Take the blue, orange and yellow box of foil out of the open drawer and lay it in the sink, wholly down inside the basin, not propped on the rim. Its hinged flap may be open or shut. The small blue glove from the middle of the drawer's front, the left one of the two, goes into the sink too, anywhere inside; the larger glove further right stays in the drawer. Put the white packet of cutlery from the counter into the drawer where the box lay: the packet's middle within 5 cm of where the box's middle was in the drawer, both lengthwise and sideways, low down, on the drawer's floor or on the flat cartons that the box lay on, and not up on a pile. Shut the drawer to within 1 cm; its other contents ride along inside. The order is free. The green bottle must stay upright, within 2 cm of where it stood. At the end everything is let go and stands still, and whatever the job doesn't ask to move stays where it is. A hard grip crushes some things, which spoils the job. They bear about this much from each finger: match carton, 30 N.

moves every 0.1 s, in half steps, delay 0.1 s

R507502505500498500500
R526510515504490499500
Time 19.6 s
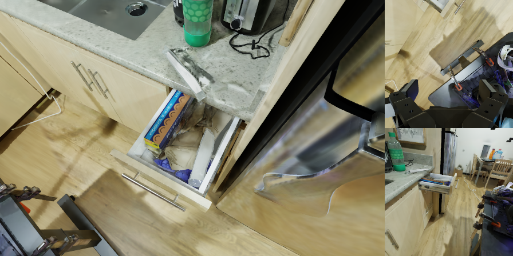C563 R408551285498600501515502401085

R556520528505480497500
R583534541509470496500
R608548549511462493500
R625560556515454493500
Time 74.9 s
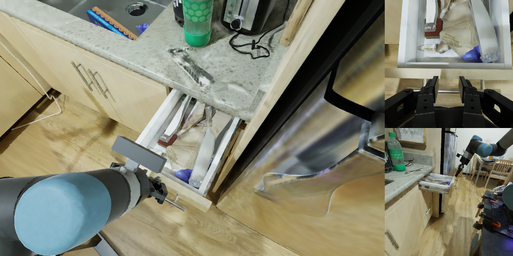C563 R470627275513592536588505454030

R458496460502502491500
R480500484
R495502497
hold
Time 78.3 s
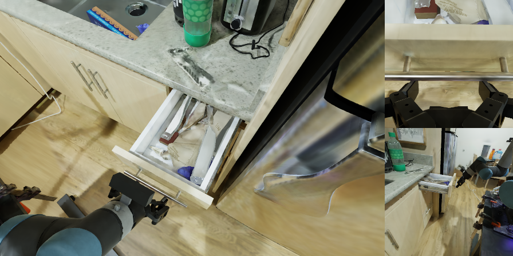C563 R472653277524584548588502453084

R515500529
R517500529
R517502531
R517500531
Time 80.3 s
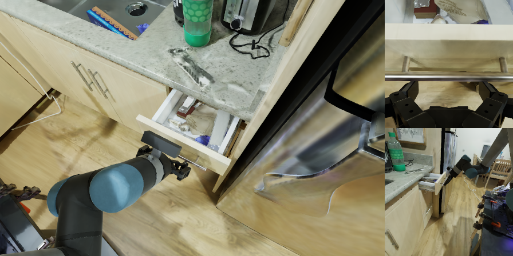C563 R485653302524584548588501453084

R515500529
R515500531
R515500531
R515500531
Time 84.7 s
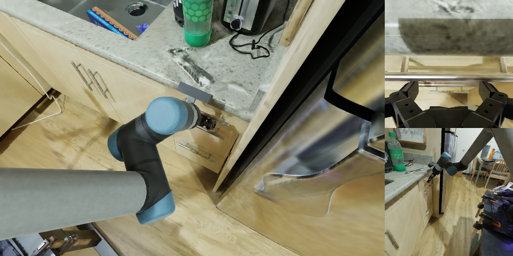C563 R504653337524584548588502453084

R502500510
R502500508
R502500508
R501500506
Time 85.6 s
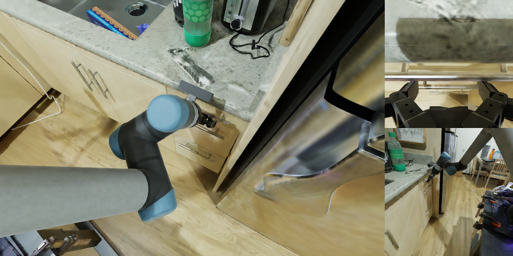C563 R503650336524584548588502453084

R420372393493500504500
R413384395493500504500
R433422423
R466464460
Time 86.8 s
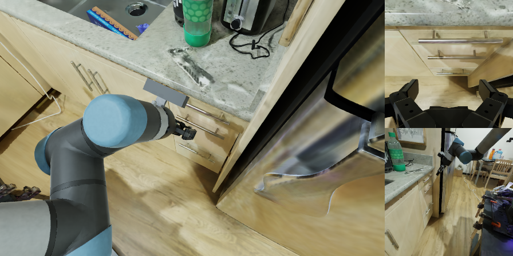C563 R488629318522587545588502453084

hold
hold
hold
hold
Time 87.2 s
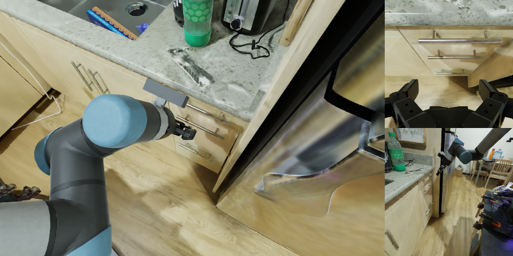C563 R488629318522587545588502453084

hold
hold
hold
hold
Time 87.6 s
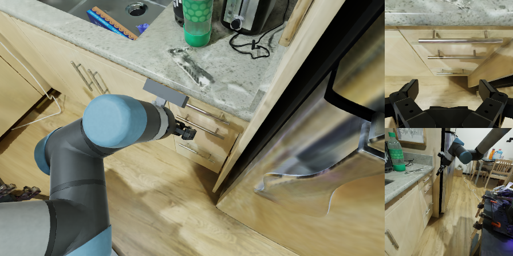C563 R488629318522587545588502453084

done
